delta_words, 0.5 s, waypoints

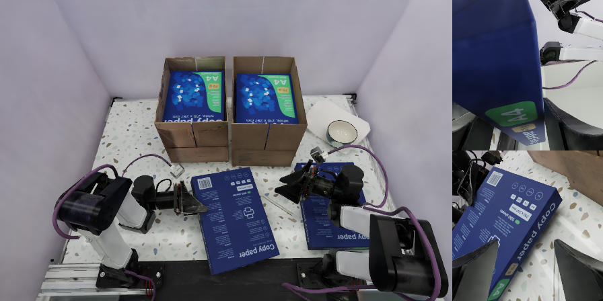R 163 723 333, -91 8 42, 39 55 74, 70. L -84 765 265, 99 9 12, 12 -97 -22, 54. Camera 851, -1 84 54, 100 2 0

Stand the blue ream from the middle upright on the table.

R left 18 up 12 near 12 tipnear 17 ccw 6 tipleft 10 open 12 L up 22 away 7 tipaway 17 cw 1 tipright 2 close 37
